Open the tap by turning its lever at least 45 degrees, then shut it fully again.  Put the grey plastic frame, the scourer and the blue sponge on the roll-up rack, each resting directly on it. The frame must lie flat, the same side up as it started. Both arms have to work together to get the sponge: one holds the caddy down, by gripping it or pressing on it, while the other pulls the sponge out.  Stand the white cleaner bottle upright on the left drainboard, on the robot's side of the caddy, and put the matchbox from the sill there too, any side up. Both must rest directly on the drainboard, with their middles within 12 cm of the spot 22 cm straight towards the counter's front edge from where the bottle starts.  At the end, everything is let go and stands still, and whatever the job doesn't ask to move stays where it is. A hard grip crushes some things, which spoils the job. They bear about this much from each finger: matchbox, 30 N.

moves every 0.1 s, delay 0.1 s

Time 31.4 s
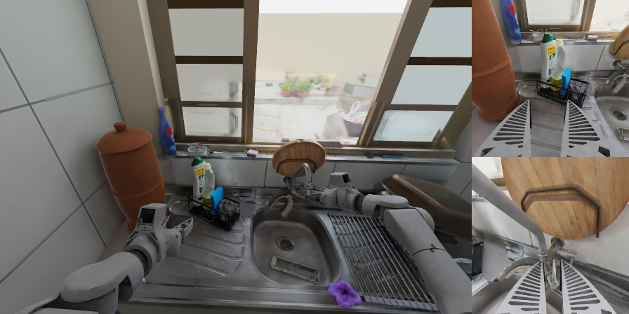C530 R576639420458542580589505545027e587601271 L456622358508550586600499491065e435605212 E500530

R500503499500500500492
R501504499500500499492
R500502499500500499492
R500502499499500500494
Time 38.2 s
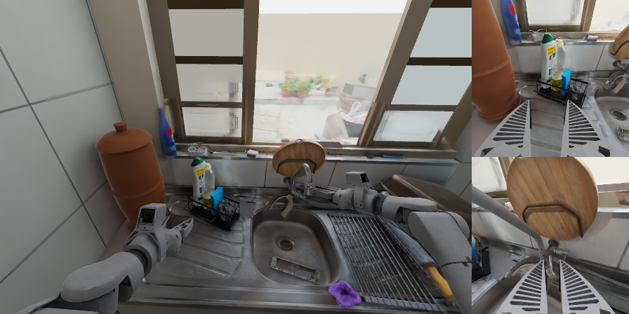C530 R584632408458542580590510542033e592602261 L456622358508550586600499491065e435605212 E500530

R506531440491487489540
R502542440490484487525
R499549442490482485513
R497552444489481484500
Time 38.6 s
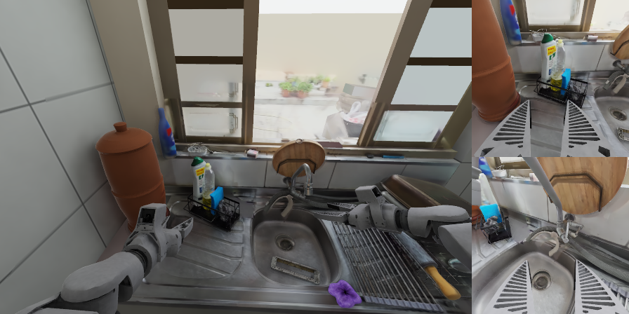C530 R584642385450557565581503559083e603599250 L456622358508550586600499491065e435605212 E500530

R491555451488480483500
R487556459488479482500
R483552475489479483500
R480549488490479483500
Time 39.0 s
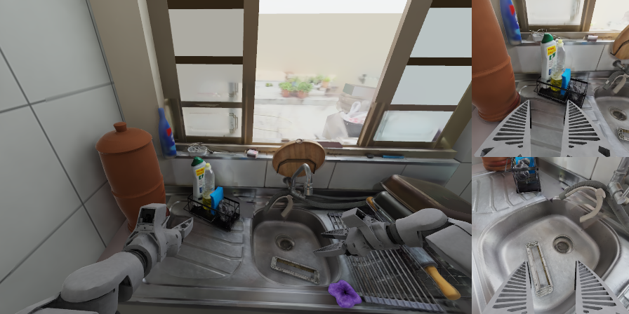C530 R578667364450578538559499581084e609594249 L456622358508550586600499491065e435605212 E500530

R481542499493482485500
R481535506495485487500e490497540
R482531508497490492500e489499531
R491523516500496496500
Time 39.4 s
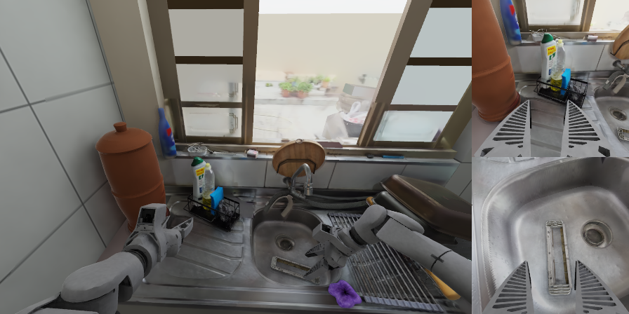C530 R568687358460590515537501593084e606594262 L456622358508550586600499491065e435605212 E500530

R492521511
R491519507
R495512504
R499505502
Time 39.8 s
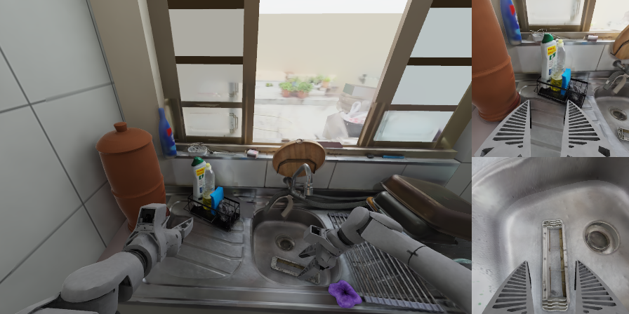C530 R565694361461591514535501594084e601595268 L456622358508550586600499491065e435605212 E500530

R501502501
R502502500
R502502500
R502502500
R501502500
hold
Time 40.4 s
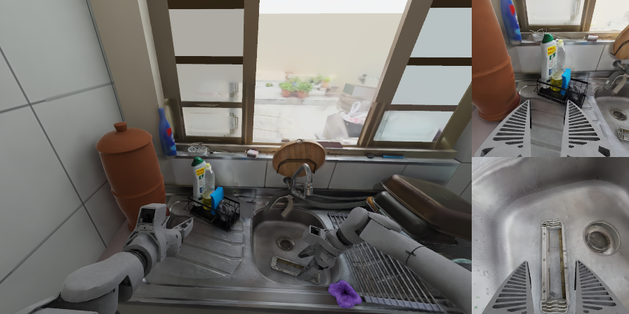C530 R565695362461591514535500594084e601595268 L456622358508550586600499491065e435605212 E500530

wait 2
R498504501
R496507502500499499500
R496508503
R496507505
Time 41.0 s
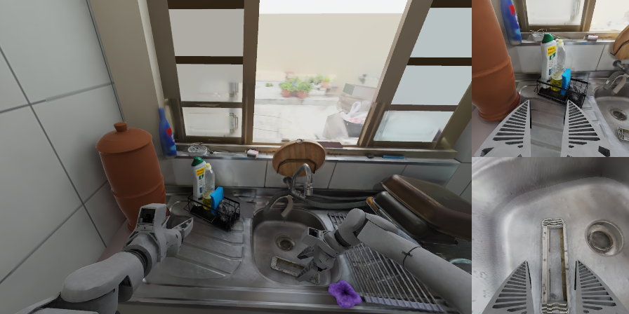C530 R564697362462592514534500594084e600596269 L456622358508550586600499491065e435605212 E500530

R496508504
R495509503
R496509502e499500503
R497506502e501499502
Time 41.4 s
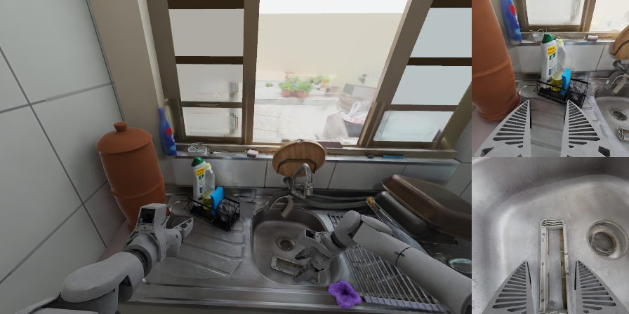C530 R562701363462592514534500594084e597596271 L456622358508550586600499491065e435605212 E500530

R499504504
R497506503
R495506501
R497502501501500501493
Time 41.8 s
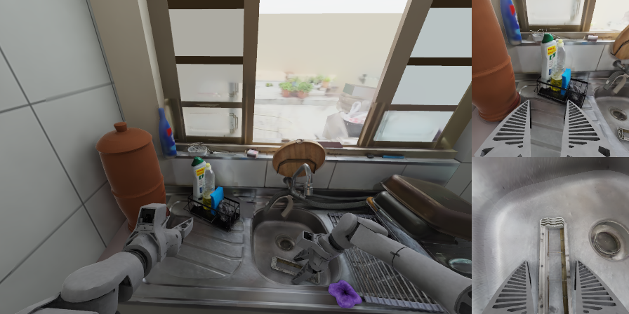C530 R562704363463592514534499594084e596596272 L456622358508550586600499491065e435605212 E500530

R499500501501500500493
R500500499500500500486
R501501498499501500486
R502502498499501500486
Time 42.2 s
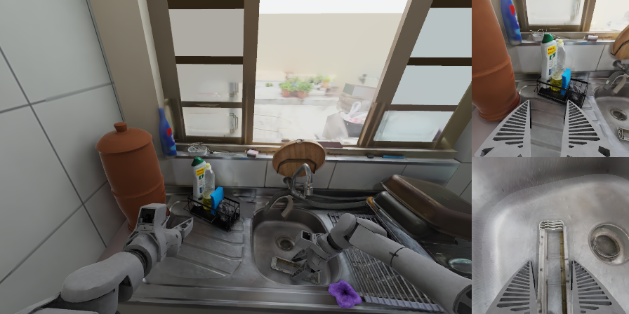C530 R560704364462591515533498594067e596597272 L456622358508550586600499491065e435605212 E500530

R501501498499500500486
R501501499500500500486
R501501500500500500486
R501501500500500500493
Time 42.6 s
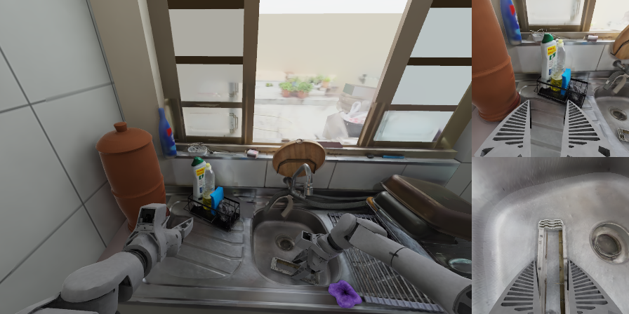C530 R561704364462591514533499594055e596597272 L456622358508550586600499491065e435605212 E500530

R501501500500501500493
R501501500500501500493
hold
hold
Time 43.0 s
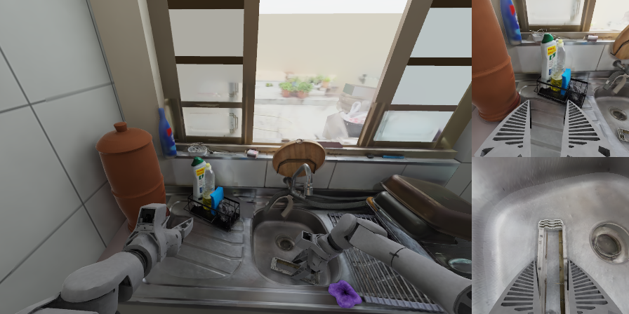C530 R561704364462591515533499594055e596596272 L456622358508550586600499491065e435605212 E500530

hold
R503490500500501501490
R504480500501502502490
R506462499501504503490
R508450496501505504490
R511442495501505504490
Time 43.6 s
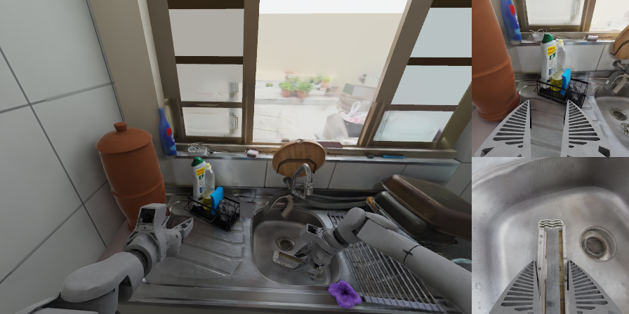C530 R562695365460590518537498593055e601595269 L456622358508550586600499491065e435605212 E500530

R511440492500505504490
R517441496501508504490
R522446499501510504490
R537464508500518503490e519484488
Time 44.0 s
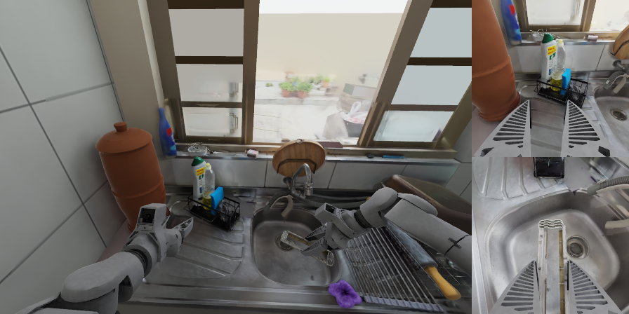C530 R568665366456586526548498588055e613588262 L456622358508550586600499491065e435605212 E500530

R549479517500524502490e511491492
R559493522499527500490
R557502523498528500490
R556504526499529501490
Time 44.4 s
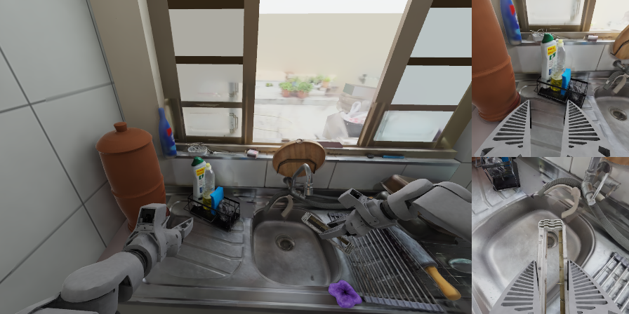C530 R589656375466585541575498566055e616585260 L456622358508550586600499491065e435605212 E500530

R555500530500529501490
R544504525498527501490
R535506521498525501490
R522512513496523500490
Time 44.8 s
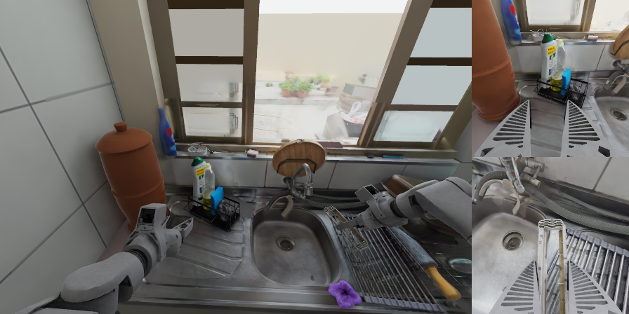C530 R612659385485586549595498531055e609589267 L456622358508550586600499491065e435605212 E500530

R509520505493520500490
R499520502493516501490
R498517502494513501490
R500513502496507500490
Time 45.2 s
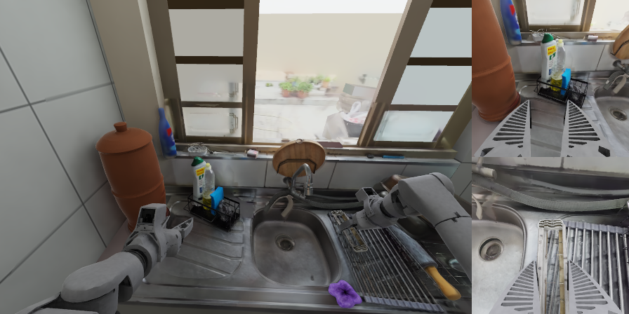C530 R616668386498590543600499505055e600592276 L456622358508550586600499491065e435605212 E500530

R507507503499504499490
R500503504
R498500503e502498500
R500499502e504498500
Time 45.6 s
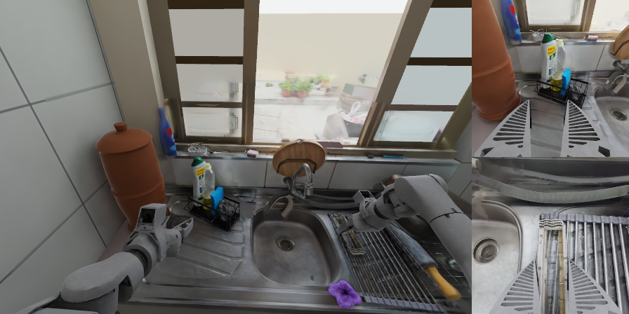C530 R617671386501592540600499500055e599591279 L456622358508550586600499491065e435605212 E500530

R501498502
R499498502
R498499502
R498499502
R498499502
hold
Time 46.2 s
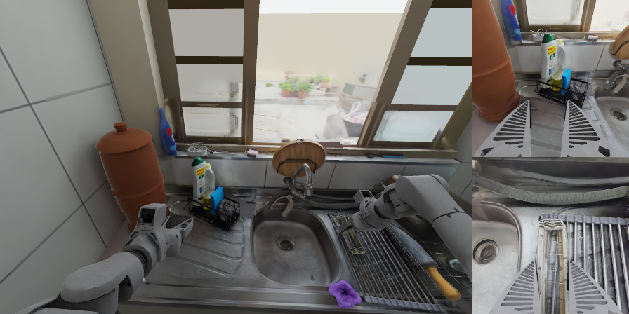C530 R618671387501591541600499499055e600590279 L456622358508550586600499491065e435605212 E500530

hold
hold
hold
R500500500500500500520
R500500500500500500520
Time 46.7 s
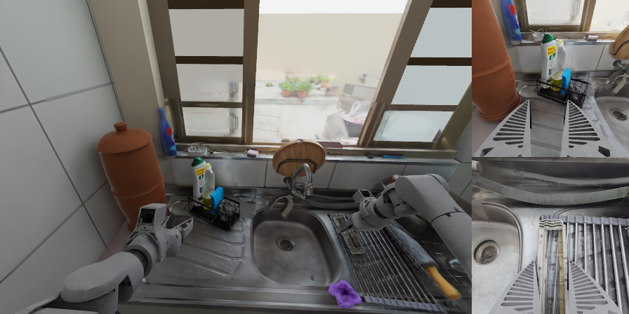C530 R617671387501591541600499499058e600590279 L456622358508550586600499491065e435605212 E500530

R500500500500500500514
hold
hold
hold
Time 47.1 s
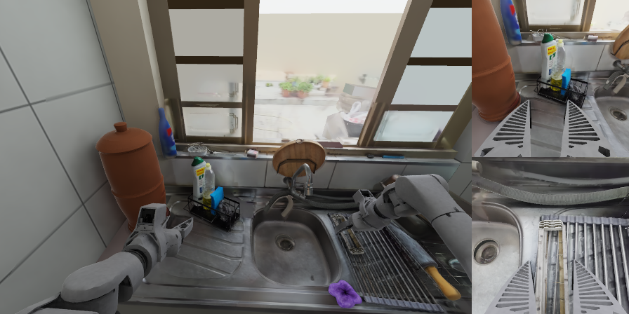C530 R617671387501591541600499499074e600591278 L456622358508550586600499491065e434605212 E500530

hold
R499490499504500500500 L504498508502503499500
R499481498509500500500 L507496517503505499500
R495472486514499500500 L513492533506509498500
R492464478519499500500 L518488546508513498500
R487472457516495500500 L523485553508513498500
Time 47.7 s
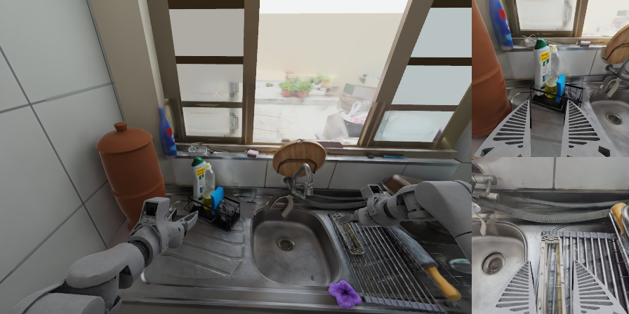C530 R618656388501582558600500499074e602594264 L460620367518545587598498481065e431606218 E500530

R482483440512492500500e518499398 L527482556508512498500
R482491431509490500500e518486395 L532479555506510499500
R487496427507490499500 L537478551504509500500
R485499431505490500500 L540477548503507500500
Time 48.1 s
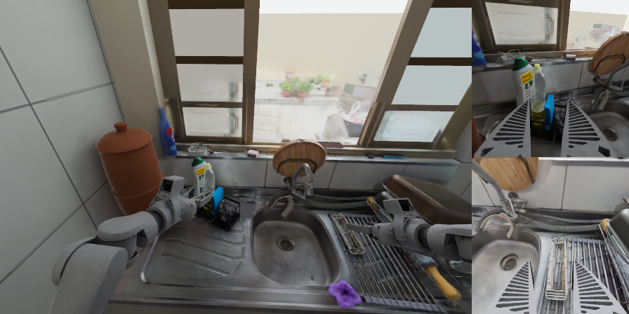C530 R613643369494567574600500509074e607595229 L472614388533537587594498465065e426607239 E500530

R486500436504491501500 L541478547502505500500
R491502452503494501500 L541478547500503500500
R494504466501496500500 L540477546500503501500
R498502483 L541477546500503501500
